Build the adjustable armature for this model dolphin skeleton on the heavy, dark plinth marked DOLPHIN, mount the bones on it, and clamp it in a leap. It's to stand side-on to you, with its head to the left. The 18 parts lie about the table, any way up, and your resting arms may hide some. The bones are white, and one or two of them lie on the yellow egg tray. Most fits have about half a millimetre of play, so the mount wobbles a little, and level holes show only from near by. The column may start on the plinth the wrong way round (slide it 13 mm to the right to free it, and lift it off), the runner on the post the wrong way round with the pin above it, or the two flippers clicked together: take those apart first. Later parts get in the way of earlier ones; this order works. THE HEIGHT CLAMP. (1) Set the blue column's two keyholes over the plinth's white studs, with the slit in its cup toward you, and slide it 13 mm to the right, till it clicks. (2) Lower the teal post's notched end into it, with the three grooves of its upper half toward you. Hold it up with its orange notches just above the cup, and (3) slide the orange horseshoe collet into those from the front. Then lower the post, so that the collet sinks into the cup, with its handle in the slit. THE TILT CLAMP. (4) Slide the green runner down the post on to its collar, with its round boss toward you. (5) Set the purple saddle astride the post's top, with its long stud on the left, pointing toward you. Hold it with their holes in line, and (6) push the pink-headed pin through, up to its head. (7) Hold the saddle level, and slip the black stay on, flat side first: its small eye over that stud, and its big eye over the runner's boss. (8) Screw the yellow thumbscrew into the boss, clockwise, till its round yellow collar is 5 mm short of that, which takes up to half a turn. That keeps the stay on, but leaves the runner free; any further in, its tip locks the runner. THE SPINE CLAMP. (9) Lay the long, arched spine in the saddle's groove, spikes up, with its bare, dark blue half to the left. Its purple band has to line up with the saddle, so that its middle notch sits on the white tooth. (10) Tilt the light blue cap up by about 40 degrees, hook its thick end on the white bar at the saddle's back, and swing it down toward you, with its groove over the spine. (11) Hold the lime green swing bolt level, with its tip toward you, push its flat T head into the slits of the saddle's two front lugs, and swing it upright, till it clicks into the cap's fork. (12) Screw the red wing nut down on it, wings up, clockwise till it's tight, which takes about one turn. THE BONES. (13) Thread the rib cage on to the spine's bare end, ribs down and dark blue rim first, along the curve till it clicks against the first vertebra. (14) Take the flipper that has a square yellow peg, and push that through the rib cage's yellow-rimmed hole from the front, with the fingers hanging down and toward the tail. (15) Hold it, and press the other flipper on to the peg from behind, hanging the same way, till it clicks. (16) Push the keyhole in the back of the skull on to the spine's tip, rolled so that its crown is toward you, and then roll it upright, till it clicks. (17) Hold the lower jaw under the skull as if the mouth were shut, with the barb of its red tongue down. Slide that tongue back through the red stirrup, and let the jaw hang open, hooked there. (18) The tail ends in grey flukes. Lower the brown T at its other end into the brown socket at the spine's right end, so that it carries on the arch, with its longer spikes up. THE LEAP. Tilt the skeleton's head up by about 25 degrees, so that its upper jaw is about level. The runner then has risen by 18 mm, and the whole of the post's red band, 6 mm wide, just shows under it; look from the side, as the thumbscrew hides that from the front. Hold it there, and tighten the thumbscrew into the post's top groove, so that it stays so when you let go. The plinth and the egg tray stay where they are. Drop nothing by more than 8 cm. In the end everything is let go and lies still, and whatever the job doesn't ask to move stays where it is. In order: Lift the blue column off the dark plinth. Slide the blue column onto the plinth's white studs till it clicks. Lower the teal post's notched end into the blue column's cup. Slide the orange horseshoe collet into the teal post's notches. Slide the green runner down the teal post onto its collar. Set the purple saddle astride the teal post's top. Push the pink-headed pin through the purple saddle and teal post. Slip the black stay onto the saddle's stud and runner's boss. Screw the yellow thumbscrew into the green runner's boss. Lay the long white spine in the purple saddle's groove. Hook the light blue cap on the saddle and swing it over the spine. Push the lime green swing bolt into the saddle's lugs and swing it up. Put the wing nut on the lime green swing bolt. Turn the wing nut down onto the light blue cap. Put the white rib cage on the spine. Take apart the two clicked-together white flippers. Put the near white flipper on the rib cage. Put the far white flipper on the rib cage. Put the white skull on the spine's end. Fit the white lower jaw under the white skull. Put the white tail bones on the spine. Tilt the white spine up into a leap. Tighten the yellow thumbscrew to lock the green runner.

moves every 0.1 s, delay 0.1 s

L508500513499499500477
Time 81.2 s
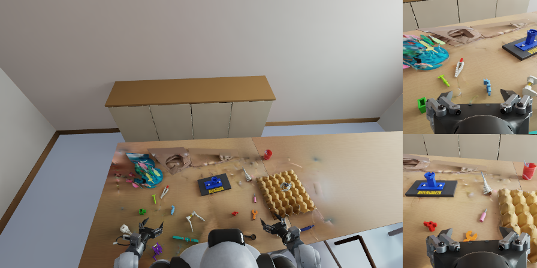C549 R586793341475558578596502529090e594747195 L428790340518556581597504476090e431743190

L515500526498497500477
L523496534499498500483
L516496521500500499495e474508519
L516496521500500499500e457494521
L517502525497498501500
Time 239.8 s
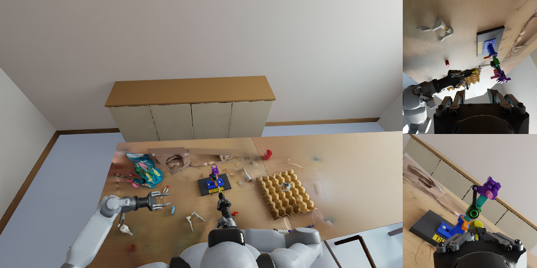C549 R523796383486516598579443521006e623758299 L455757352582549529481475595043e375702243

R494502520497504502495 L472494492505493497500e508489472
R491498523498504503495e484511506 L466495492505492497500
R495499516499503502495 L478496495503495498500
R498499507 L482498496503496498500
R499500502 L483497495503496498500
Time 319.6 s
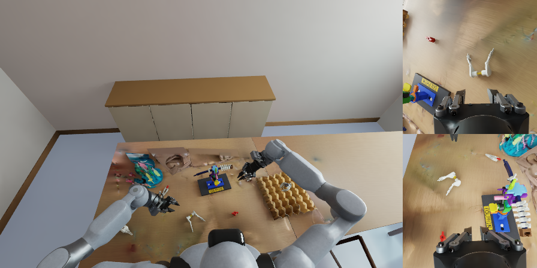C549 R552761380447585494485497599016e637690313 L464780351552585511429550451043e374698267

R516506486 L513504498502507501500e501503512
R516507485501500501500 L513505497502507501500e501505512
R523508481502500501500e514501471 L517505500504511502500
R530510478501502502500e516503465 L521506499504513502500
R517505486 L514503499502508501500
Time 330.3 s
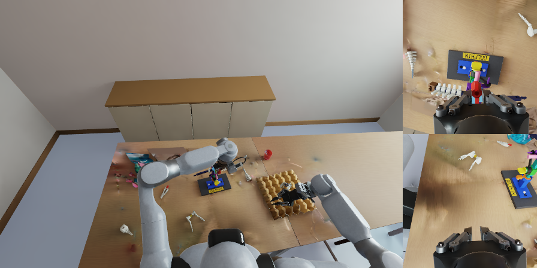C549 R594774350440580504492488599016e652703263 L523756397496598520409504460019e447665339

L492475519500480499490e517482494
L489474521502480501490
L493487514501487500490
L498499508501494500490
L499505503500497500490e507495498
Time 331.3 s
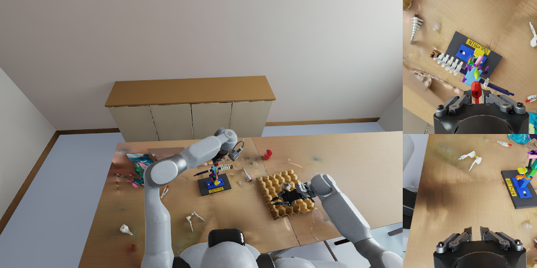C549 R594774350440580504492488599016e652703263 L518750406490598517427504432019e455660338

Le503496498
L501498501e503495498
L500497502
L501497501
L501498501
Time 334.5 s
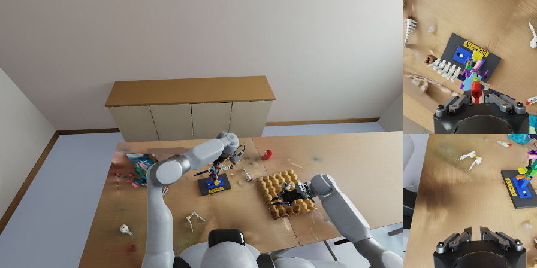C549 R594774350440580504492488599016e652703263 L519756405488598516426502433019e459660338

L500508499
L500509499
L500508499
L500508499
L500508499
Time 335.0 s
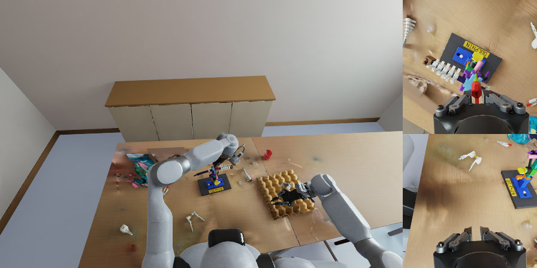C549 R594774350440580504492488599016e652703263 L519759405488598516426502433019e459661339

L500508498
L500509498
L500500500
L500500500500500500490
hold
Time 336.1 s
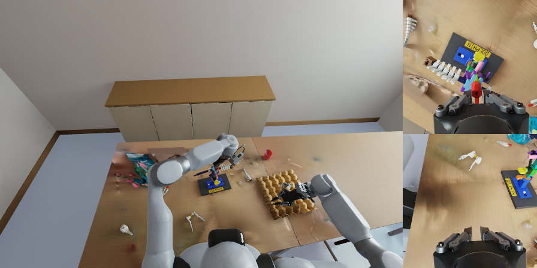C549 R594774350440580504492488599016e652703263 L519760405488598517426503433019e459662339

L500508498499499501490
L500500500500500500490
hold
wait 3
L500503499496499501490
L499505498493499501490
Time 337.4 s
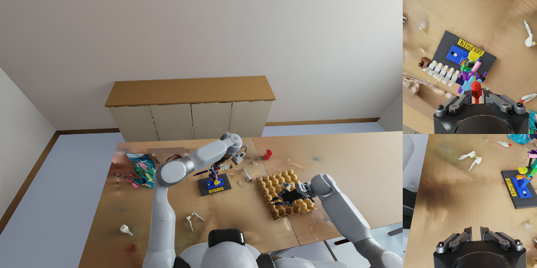C549 R594774350440580504492488599016e652703263 L519761405480597513427494432019e461670342

L502500499507501498490
L500500499506500496490e486483493
L499499499503500494490e485486494
L497498500500500493490
L498499500496500494490
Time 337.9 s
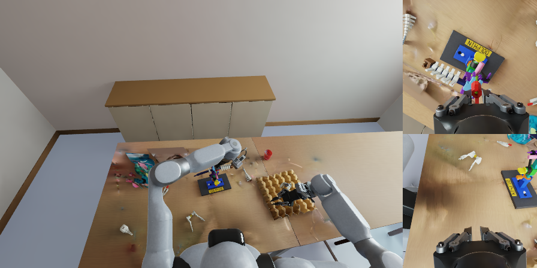C549 R594774350440580504492488599016e652703263 L520762404486597521427504432019e457667341

L501499500493500497490
L502500501493500501490
L502499503494500504490e525499501
L502500501500500504490e518491497
L499499502506499503490
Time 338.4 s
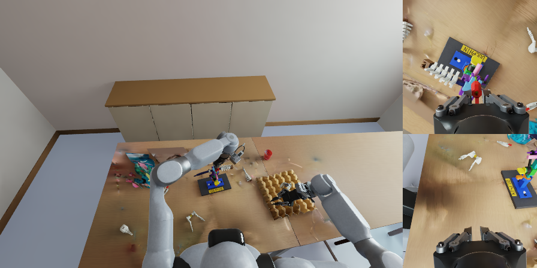C549 R594774350440580504492488599016e652703263 L520762404487598511427498432019e459668342

L499498500505500502490
L500498500
L500498501
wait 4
L500502500499499499490
L500505500499498497490
L500505500499498497490
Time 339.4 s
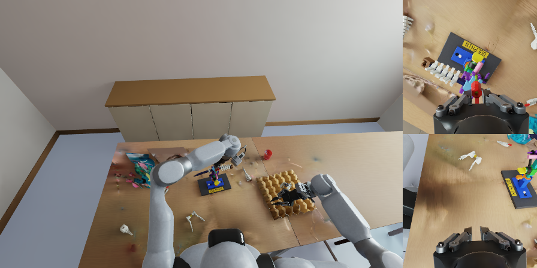C549 R594774350440580504492488599016e652703263 L520762405486598515428500431019e459666341

L499503499
L501501499
L500501499
hold
L500501500499507500490
L500501500499515500490
L500501500499518500490
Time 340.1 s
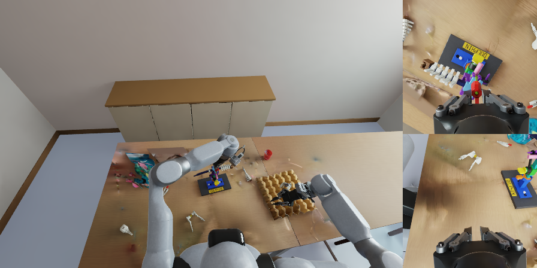C549 R594774350440580504492488599016e652703263 L520762405488598515421500438019e457667341

L499501499499518499490
L499501499500517499490
L499501499500517499490
L500501498500518500490
L499501499500518500490
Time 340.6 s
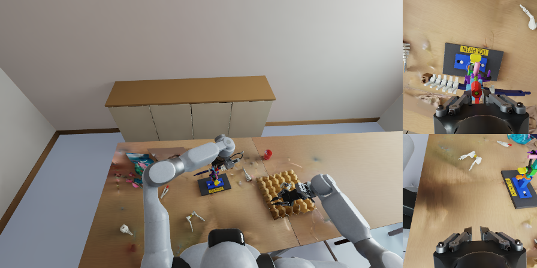C549 R594774350440580504492488599016e652703263 L520762404494598518407501463019e451666340

L499501499500518499490
L499501499500518499490
L499501498500518500490
L499501498500518500490
L499501499500517499490
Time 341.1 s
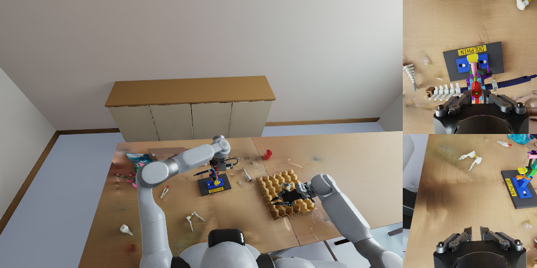C549 R594774350440580504492488599016e652703263 L521763403502598519400502496019e445666339

L498501499499517499490e483514502
L499501499499510500490e488513503
L501501499
hold
hold
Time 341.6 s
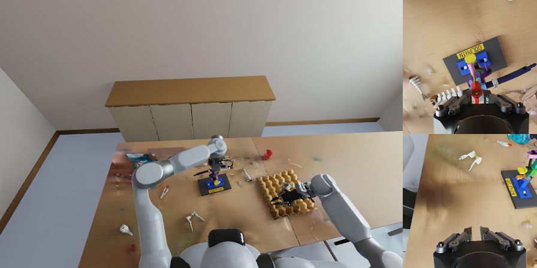C549 R594774350440580504492488599016e652703263 L520763403506598518401503514019e441669340

hold
L500501500500500500537
L500501500500500500537
L500501499500500500532
L500500500500500500513
hold
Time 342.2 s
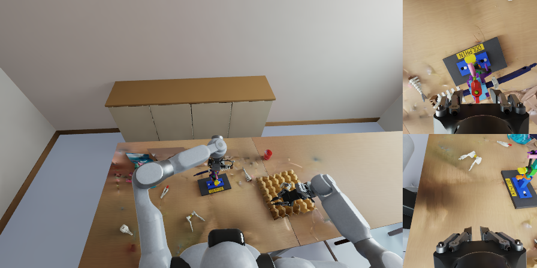C549 R594774350440580504492488599016e652703263 L520763403506598518401503514053e440669340

hold
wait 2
L500500501508500499500
L500500501517499498500
L500501494510500499500
L501502492
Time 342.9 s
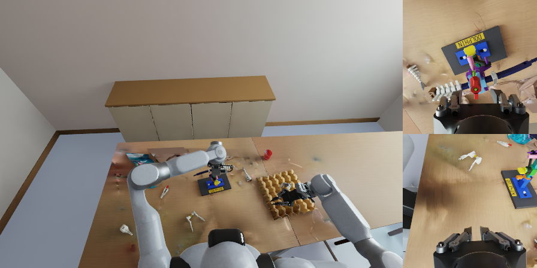C549 R594774350440580504492488599016e652703263 L520763404507595531401503513055e437669338

hold
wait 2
L499499499502498499500
L499499498503496497500
L499500497502498498460
L500499498500500500460
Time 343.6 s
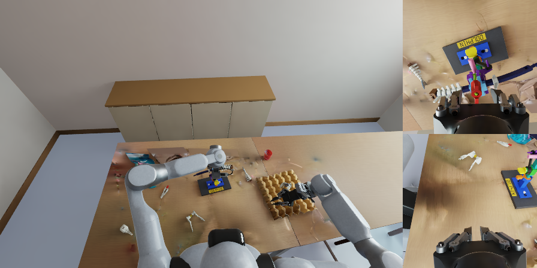C549 R594774350440580504492488599016e652703263 L520763403508594534401505510049e435668337

L501499500500500500460
L501499501500500500475
L501499500500500500482
L501500500500500500482
L501500500500500500482
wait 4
L500501500500508501490
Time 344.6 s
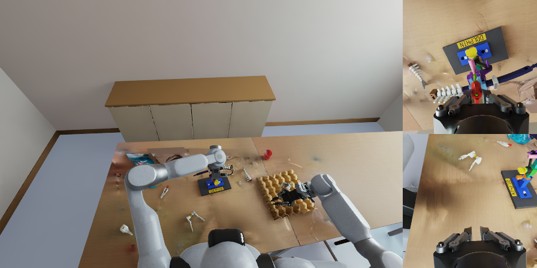C549 R594774350440580504492488599016e652703263 L520763403508594534401505510019e434668337

L500501500500516501490
L498502499500519501490
L498502498500519500490
L499503497500519500490
L498502498500518499490
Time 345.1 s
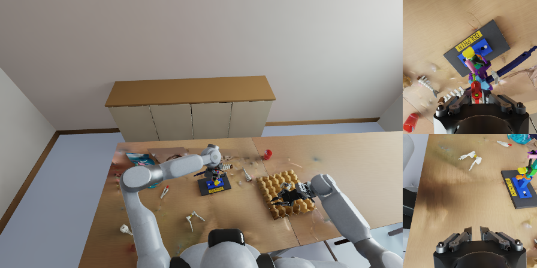C549 R594774350440580504492488599016e652703263 L520763403516593532408503539019e430669336

L499502498500518499490
L499502498500519499490
L499502498499519499490e515455486
L493501501500518501490e517458487
L493501503501518501490
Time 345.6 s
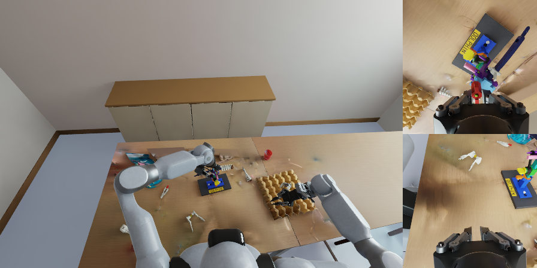C549 R594774350440580504492488599016e652703263 L521763400529593523428505569019e428664333

L494501502501518501490
L496501501500518500490e504494498
L497501501500518499490e509491499
L496500503501517500490
L495501502501518500490
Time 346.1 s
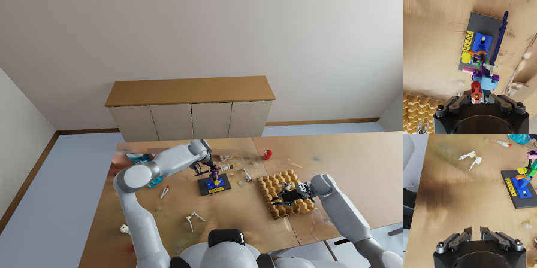C549 R594774350440580504492488599016e652703263 L520763400536592513456504590019e431659331

L497501502501518500490
L497502502500518500490e515497504
L498501502500518500490e516499505
L496501504501518500490
L497501503501518499490
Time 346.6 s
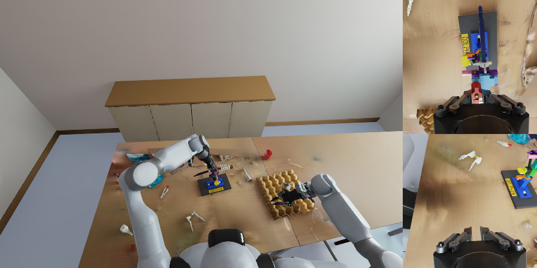C549 R594774350440580504492488599016e652703263 L518763400539592500494503600019e437659334

L498502502500518500490
L498501502500518500490
L499501503501518499490e506518511
L498502503501518499490e504521511
L500501502500518499490
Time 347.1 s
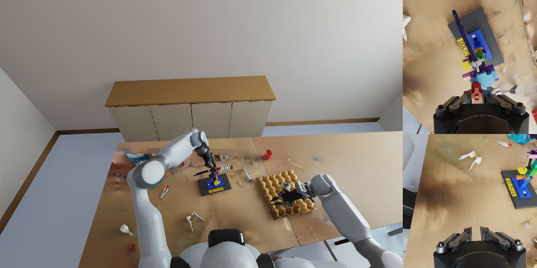C549 R594774350440580504492488599016e652703263 L517763399538592488525502597019e441664337

L500501503500510500490
L500500503
hold
hold
hold
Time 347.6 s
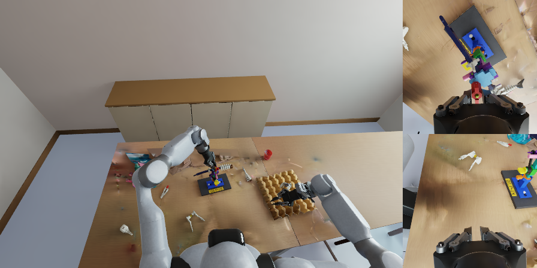C549 R594774350440580504492488599016e652703263 L517764400537592484537502593019e444668340

L499501500500500500537
L499501500500500500537
L499501500500500500532
L499501500500500500513
L500500500
hold
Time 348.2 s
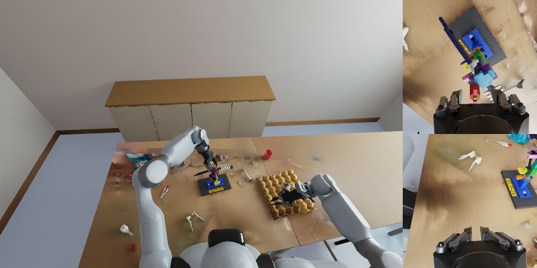C549 R594774350440580504492488599016e652703263 L517764400537592484537502593055e443667339

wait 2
L500500500500492500500
L501500500500484500500
L500498498499482500500
L501498497499482501500
L500498497500481501500e479497492
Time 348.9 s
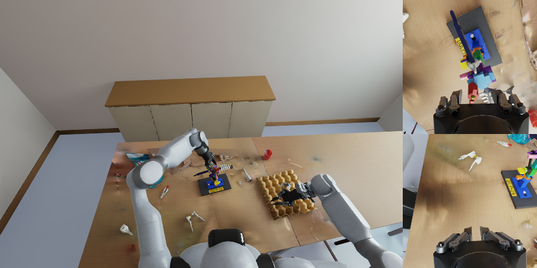C549 R594774350440580504492488599016e652703263 L517764401539592492515502599055e439665337

L501497497500481500500e478499492
L503496496499482499500
L503497496499482500500
L502497498500482500500
L501498498500482500500
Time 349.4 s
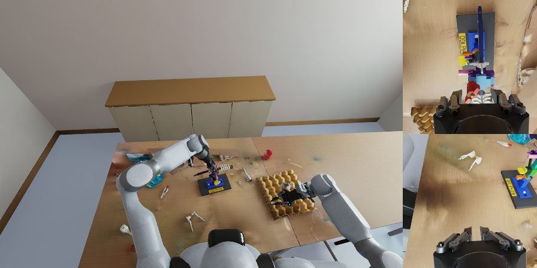C549 R594774350440580504492488599016e652703263 L518763402539592508475502597055e431663333

L502498497499482500500e502485492
L502498497499482500500e507480492
L498498499500482502500
L498499498500482502500
L501498497500482501500e511483494
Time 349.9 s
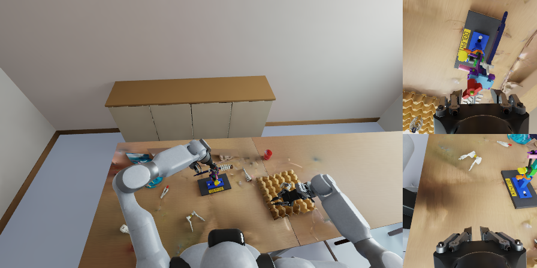C549 R594774350440580504492488599016e652703263 L519763402535592519446503584055e430658331

L501498497499482500500e517477493
L498498500500482501500
L497499501500481502500
L500499499500482501500
L501498499500482501500
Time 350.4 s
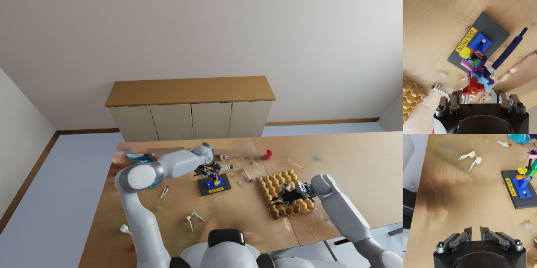C549 R594774350440580504492488599016e652703263 L520762403526592529420504560055e436651328

L499499500500482501500
L500498500500482501500
L499499500500490501500
Le497504502
Le494506503
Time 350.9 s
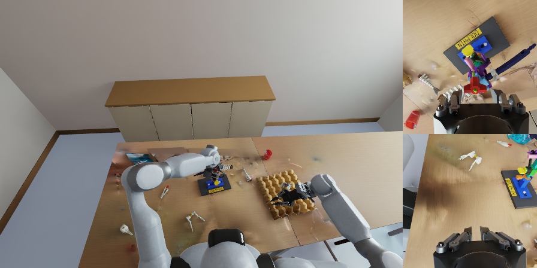C549 R594774350440580504492488599016e652703263 L520762404517592534407503537055e443648328

L502500498
L502499499
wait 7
L500500498499500500500
L500501495498501501500
L500500495499502502500
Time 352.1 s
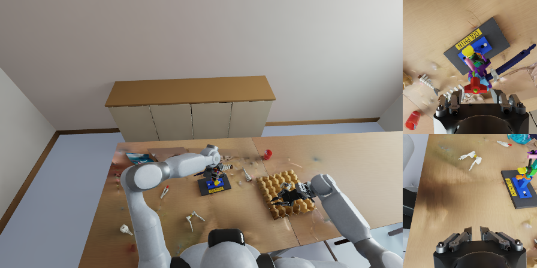C549 R594774350440580504492488599016e652703263 L520762402517593532407503538055e441649328

L500500498500501501460e495506503
L500500499500501500460e494506503
L500503498499500499460
L500503498499500500460
L499503498499500500460
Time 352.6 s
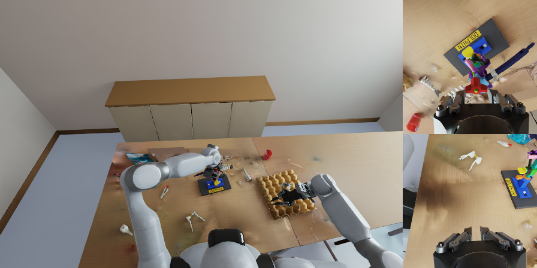C549 R594774350440580504492488599016e652703263 L520761402516593533408503539041e440650329

L499503498499500500460
L499503499
L499502499
L499502499
L499502498
L500502498
L500502499
L499502499
L499502499
L500501499501508500490
L500500499503516500490
L499501499502518500490
L500501498500519500490
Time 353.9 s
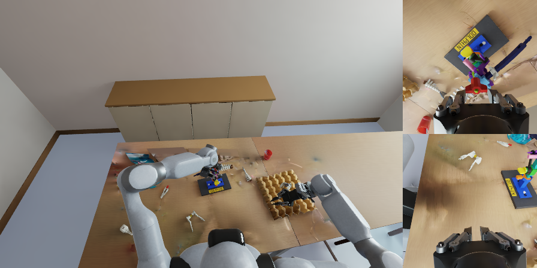C549 R594774350440580504492488599016e652703263 L520761402521592532415501553041e437652329

L500501499500519500490
L499501500500518499490
L499501500500518499490e497500499
L499500501500518499490e503495498
L497501502500518501490
